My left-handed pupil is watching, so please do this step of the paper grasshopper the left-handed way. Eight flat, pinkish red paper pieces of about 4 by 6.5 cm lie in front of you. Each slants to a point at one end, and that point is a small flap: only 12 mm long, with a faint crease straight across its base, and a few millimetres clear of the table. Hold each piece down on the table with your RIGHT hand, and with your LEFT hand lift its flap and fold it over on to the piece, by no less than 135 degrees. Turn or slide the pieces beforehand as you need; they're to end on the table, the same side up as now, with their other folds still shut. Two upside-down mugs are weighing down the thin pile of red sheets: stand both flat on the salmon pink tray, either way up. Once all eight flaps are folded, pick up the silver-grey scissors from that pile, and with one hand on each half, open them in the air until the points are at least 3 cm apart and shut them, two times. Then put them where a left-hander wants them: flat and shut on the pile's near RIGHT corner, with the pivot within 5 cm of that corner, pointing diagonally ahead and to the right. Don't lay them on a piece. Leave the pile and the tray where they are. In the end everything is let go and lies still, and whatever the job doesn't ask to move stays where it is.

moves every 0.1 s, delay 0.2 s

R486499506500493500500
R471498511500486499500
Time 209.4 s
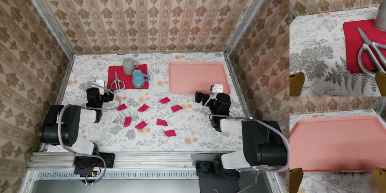C560 R583692367502540592600504496093 L430697378490543590599512505093

R469497513500485499500
R460492518502481499500
R456488521503479499500
R461489519503481499500
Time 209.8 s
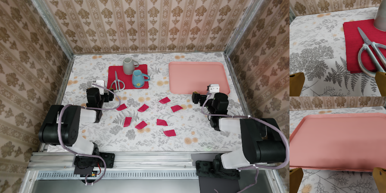C560 R578694368494542591600504505093 L430697378490543590599512505093

R458489519502479499500
R456490519502478499500
R460491517501480499500
R457492516501479499500
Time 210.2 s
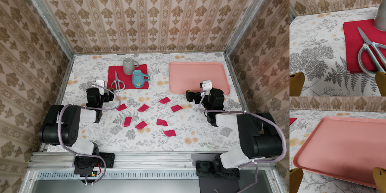C560 R567693372478541589597504523093 L430697378490543590599512505093

R455492515501478499500
R459493514501480499500
R456493514501479499500
R454494514501477499500
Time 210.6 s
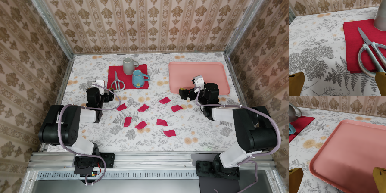C560 R555691377462541583591503541093 L430697378490543590599512505093

R459494513501480499500
R457494512501478499500
R455494512501477499500
R459495511501480499500
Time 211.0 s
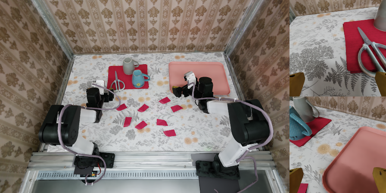C560 R544690381447540575582503557093 L430697378490543590599512505093

R456496510500478499500
R454497509500477499500
R459497509500479499500
R458497507499478499500
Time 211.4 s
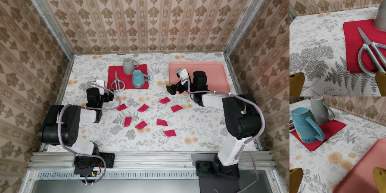C560 R533689386435540564571501571093 L430697378490543590599512505093

R456498506499477499500
R460499506499479499500
R458500504498478499500
R460502502497479499500
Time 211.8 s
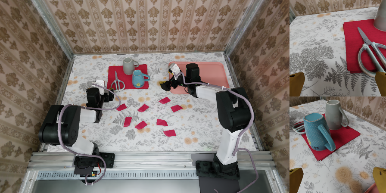C560 R521687391424540552556500583093 L430697378490543590599512505093

R461501503498480499500
R472503497497484499500
R476504495497486499500
R479504496497487499500
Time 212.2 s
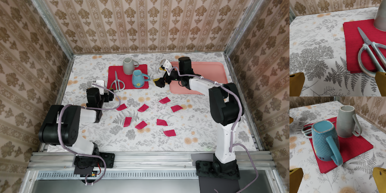C560 R510686394417540538541499591093 L430697378490543590599512505093

R478503498498487500500
R478503497498488500500
R481503495497489500500
R482503495497490500500
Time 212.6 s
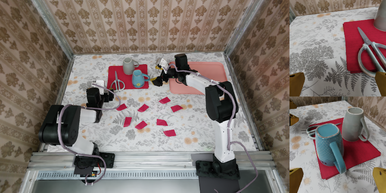C560 R506686395414541530533499594093 L430697378490543590599512505093

R484502495497491500500
R484502495497491501500
R484503495497491501500
R486503494498493501500
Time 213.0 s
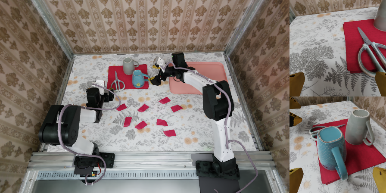C560 R502686396413542525527499596093 L430697378490543590599512505093

R489504493498494501500
R491503493498495501500
R492503494498495501500
R492503494498496501500
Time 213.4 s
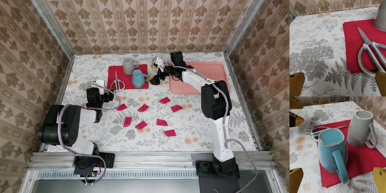C560 R501686396412542522524499597093 L430697378490543590599512505093

R492503494498496501500
R493502495498496500500
R495500497499497500500
R498499499
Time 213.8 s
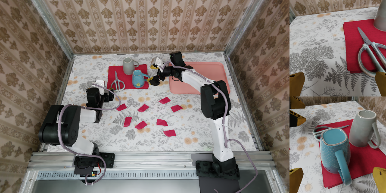C560 R500687395411542520522500598093 L430697378490543590599512505093

hold
hold
hold
hold
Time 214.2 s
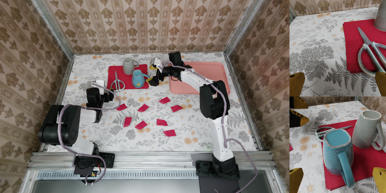C560 R499687395411542518520501598093 L430697378490543590599512505093

R487505503
R477510505
R476511504
R476512505
R480508510501504500500
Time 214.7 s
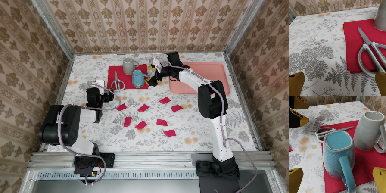C560 R495689394410542516518501598093 L430697378490543590599512505093

R484503515502505501500
R487502515502505501500
R490501514502505500500
R491501512502505500500
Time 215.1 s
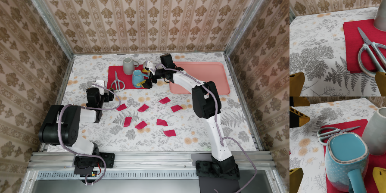C560 R488693394410542513516503599093 L430697378490543590599512505093

R492501511502505500500
R492502510502505500500
R491502511502505500500
R491502511502504500500
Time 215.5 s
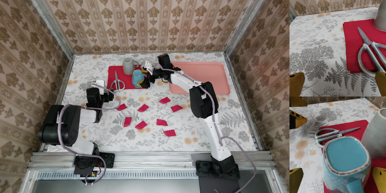C560 R485694395410542514516502599093 L430697378490543590599512505093

R493500511502504501500
R496499510502504501500
R499499509501505500500
R500498509502505500500
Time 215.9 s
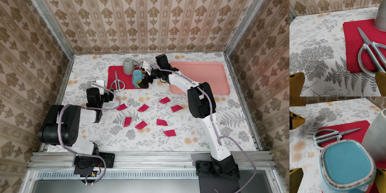C560 R483695395410542514516502599093 L430697378490543590599512505093

R499498509502504500500
R499498509502504501500
R499497507502503501500
R499498505
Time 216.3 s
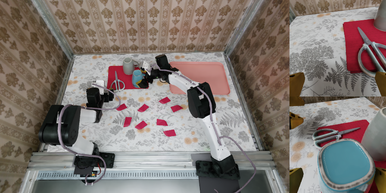C560 R483695396411543515518502598093 L430697378490543590599512505093

R500500503
hold
hold
hold
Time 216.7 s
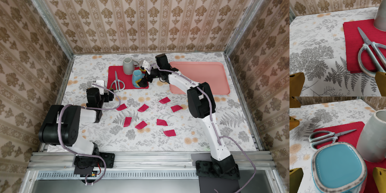C560 R482694398411542518520501598093 L430697378490543590599512505093

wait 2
R500500499500500500492
R500500499500500500492
R500500499500500500484
R500501499499500500484
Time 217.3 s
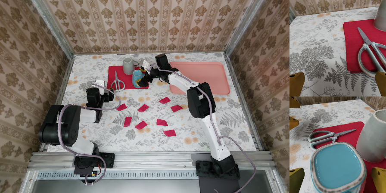C560 R482695398411541518520500598088 L430697378490543590599512505093

R500501499499500500484
R500501499499500500484
R500501499499500499484
R500501499499500500492
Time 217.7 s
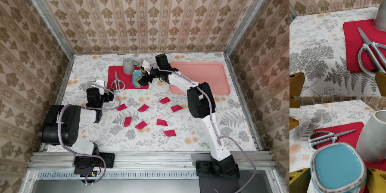C560 R482695398411541518520500598070 L430697378490543590599512505093

R500501499499500500492
R503486499499501500492
R506472499
R509458499499502500490
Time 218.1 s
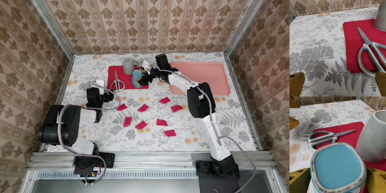C560 R482695398411541518520500598070 L430697378490543590599512505093

R511444499499503500490
R519430500500506500490
R518432500502505501490
R522419501505506502490
R518423503508504504490
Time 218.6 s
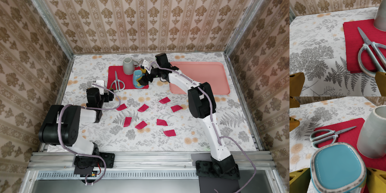C560 R484693397413546518523506597070 L430697378490543590599512505093

R516431504509503504490
R527438504509506505490
R538444503509510504490
R549443503509513504490
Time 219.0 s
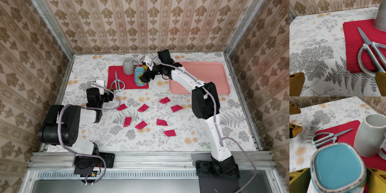C560 R487686397414548520527507596070 L430697378490543590599512505093

R537437509513510505490
R522434513516506506490
R523436511517507506490
R532443506515509506490
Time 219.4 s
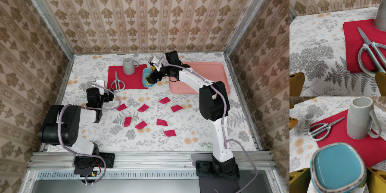C560 R499687396419552527538511592070 L430697378490543590599512505093

R543446504514512505490
R537442509515510505490
R541440514517512505490
R542440513518512505490
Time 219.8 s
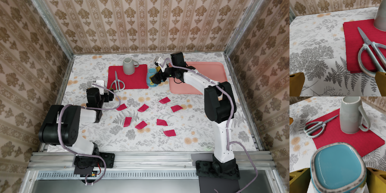C560 R507687395422552533545511589070 L430697378490543590599512505093

R546444508516513504490
R536444509516510504490
R538444510517511504490
R540445509517512503490
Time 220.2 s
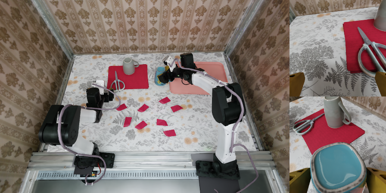C560 R519686397427552543556510582070 L430697378490543590599512505093

R546446507516513503490
R538445509516511503490
R540445511517512502490
R541446509517512501490
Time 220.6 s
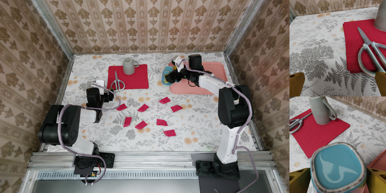C560 R531686398433552552565510575070 L430697378490543590599512505093

R547448507516514501490
R538448507516511501490
R541448509516512501490
R543448509516512501490
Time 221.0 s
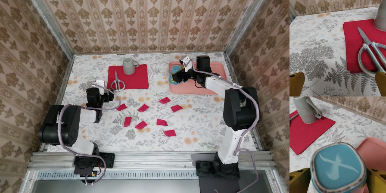C560 R543686399440553560574509567070 L430697378490543590599512505093

R548449507516513500490
R540449507516511500490
R541449507517512499490
R542449507517512499490
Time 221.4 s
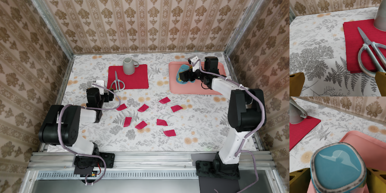C560 R555686400448553567582508557070 L430697378490543590599512505093

R548450506516514499490
R539449507516511498490
R543448507516512498490
R544448507516513497490
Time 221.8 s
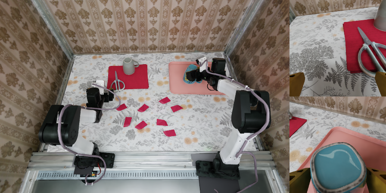C560 R566686400456553573588508547070 L430697378490543590599512505093

R549449506516514497490
R541449505516511497490
R543452505516512497490
R544454505516512496490
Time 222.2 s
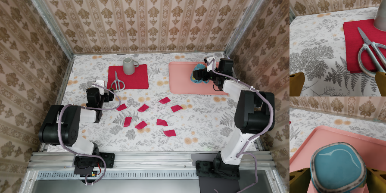C560 R578686402466554577593507536070 L430697378490543590599512505093

R545456505516513496490
R541468506516512496490
R534479506516510496490
R523480507515506496490
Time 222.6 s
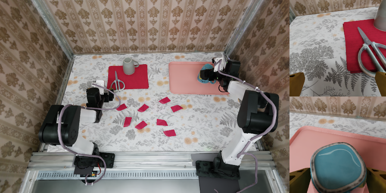C560 R589687402476553581597506525070 L430697378490543590599512505093

R515485508513503496490
R512489510513502496490
R511492508512502496490
R511492507511502497490
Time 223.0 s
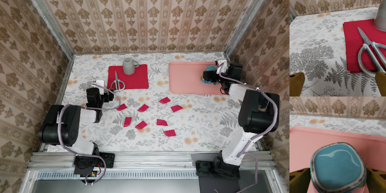C560 R594690402480551584598504520070 L430697378490543590599512505093

R511485508511502497490
R511483508511502497490
R510486506510502497490
R510489505509502497490
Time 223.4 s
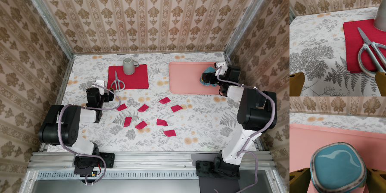C560 R594694402480549585598504520070 L430697378490543590599512505093

R510488504508502497490
R510491503507502497490
R510494502506502498490
R509495502506502498490
